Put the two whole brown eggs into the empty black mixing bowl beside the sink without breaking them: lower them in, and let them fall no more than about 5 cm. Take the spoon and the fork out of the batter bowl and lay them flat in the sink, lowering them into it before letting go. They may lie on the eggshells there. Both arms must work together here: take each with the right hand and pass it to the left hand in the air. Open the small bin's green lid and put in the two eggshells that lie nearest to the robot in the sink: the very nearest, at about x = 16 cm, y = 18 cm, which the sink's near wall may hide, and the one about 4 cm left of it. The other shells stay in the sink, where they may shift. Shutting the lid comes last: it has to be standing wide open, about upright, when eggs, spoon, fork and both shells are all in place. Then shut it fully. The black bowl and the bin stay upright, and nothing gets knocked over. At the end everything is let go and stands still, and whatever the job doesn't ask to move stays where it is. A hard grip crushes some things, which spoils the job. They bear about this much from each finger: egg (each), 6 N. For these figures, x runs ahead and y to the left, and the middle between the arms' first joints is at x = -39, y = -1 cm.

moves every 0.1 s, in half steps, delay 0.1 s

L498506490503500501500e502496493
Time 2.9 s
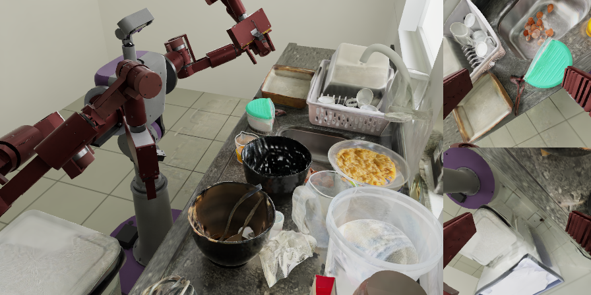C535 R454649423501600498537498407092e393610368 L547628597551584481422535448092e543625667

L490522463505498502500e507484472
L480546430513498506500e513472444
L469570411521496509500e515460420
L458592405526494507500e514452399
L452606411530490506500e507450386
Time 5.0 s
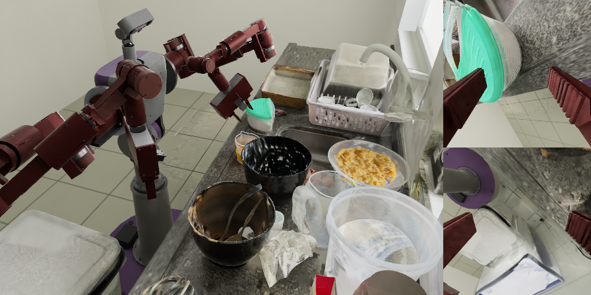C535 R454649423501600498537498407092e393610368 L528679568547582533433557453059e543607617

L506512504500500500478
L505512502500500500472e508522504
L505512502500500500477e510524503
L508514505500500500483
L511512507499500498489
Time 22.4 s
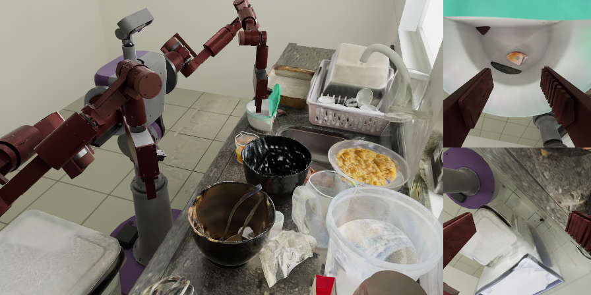C535 R454649423501600498537498407092e393610368 L542679586499600501498501400048e529596673

L509442443
L510446428
L510448417
L511446415
L511446415
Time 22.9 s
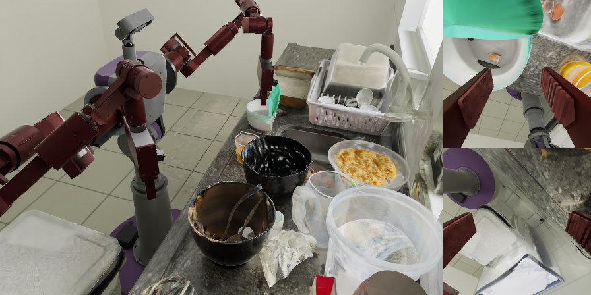C535 R454649423501600498537498407092e393610368 L545664569499600501499501400048e531588658

L518450429500508500500
L523452442501514502500
L534456460503520507513
L540460476503528509513
L543460484502530510500
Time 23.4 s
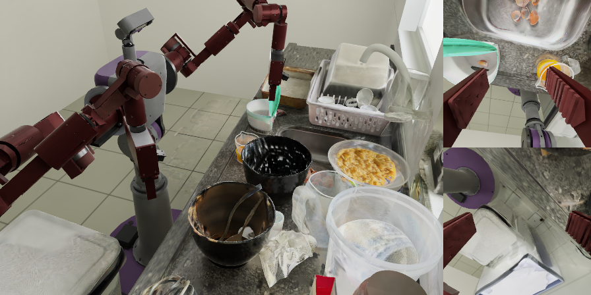C535 R454649423501600498537498407092e393610368 L552650554496600502484501401059e531583638

L546460487502532510500
L549462488502530510500
L545462488503530509500
L545462488503532509500
L546462487503532509500
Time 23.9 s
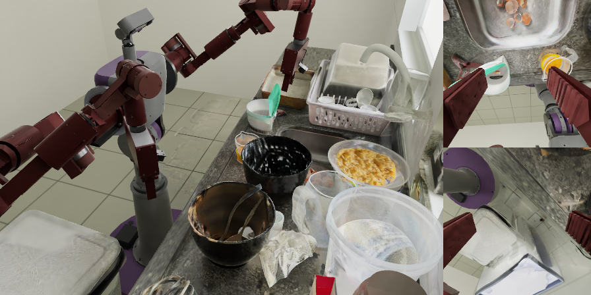C535 R454649423501600498537498407092e393610368 L564639551488599506454500411060e533587622

L544462486503532509500
L544462486503532509500
L524480491502516506500
L505498496
hold
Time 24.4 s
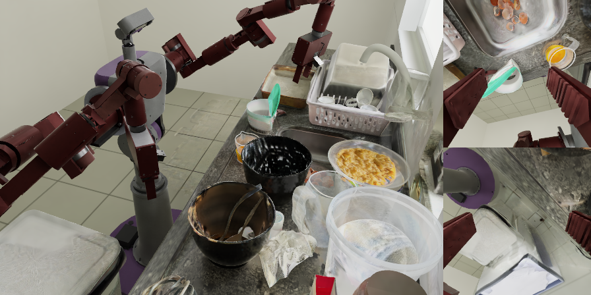C535 R454649423501600498537498407092e393610368 L574631548483598512434498425060e530593597

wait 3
L502506495e499502496
L509528484501502497500e500504496
L517556472500506494500e504506500
L523584464500508494500e507510502
L524610461500508496500e507514497
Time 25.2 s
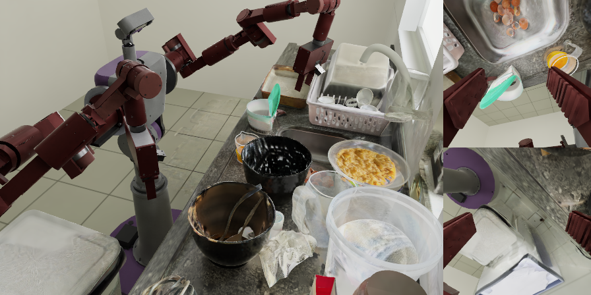C535 R454649423501600498537498407092e393610368 L577639543486598512433500426060e530594596

L524636468500508496500e510516498
L519658476501508497500e511516500
L514672491e512520498
L505680507501502502500e513520500
L496680525500500504500e513520500
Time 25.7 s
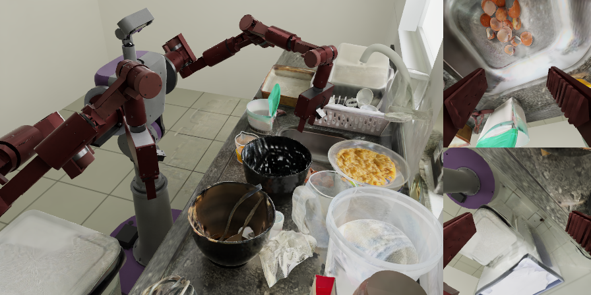C535 R454649423501600498537498407092e393610368 L582680537490599513429502430060e533598596

L489672540500496506500e513520500
L483656551500492506500e512520498
L480638556500490506500e511518500
L482610556501490504500e509514501
L484578544501492502500e507510502
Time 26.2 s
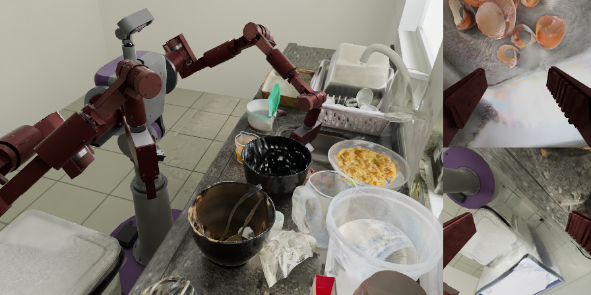C535 R454649423501600498537498407092e393610368 L579719547484598512432498427060e536603595

L489542528e503504503
L495516510e502502499
hold
hold
hold
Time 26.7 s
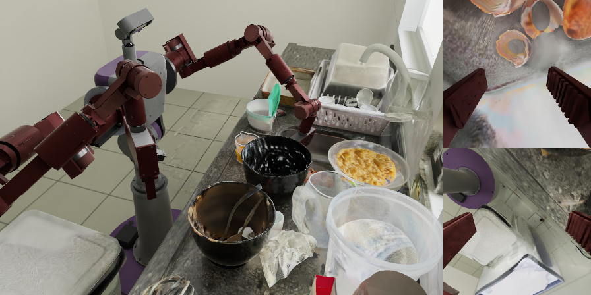C535 R454649423501600498537498407092e393610368 L576731554483598512435498424060e537605596

hold
L501510502
L501518502
L498512501e517518523
L498512501e523522532
L500516500
L499518503
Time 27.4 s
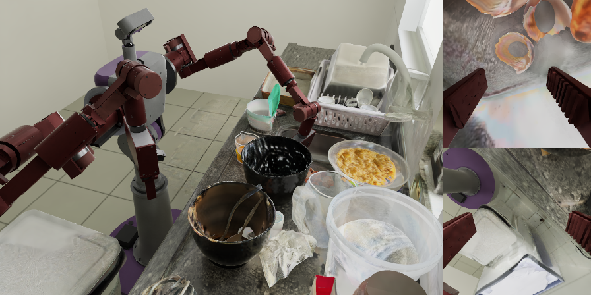C535 R454649423501600498537498407092e393610368 L576734554483598512435498424060e540608599

L498514501
L500512500e514520520
L500512500e515524524
L499514503
L498512501
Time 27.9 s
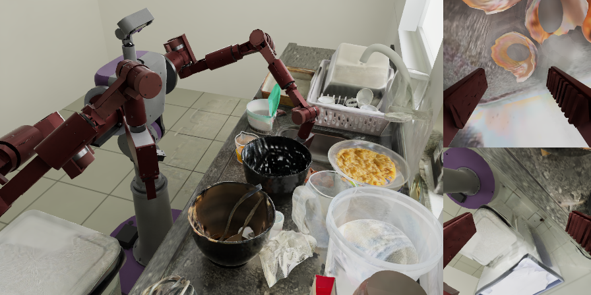C535 R454649423501600498537498407092e393610368 L576738554483598512434498425060e542612602

L500510500
L500506500
L502504499
L503504497e507514506
L503504497e507514506
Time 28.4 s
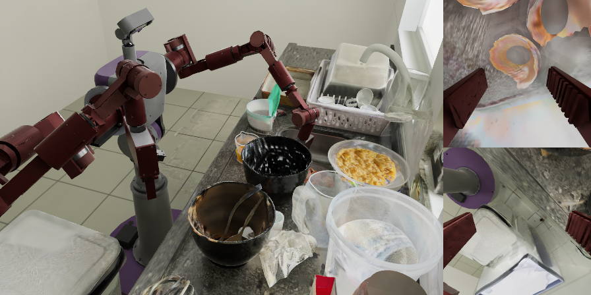C535 R454649423501600498537498407092e393610368 L576740554483598512435498424060e543614602

L503504497
L503502497
L503502497
L503502497
L503500497
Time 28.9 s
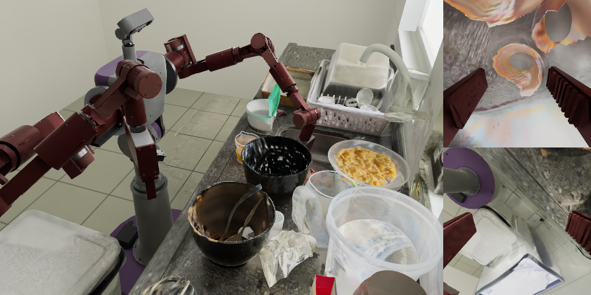C535 R454649423501600498537498407092e393610368 L577741554483598512435498424060e543616603

L503500497
hold
L501502497
L503502497
L503502497
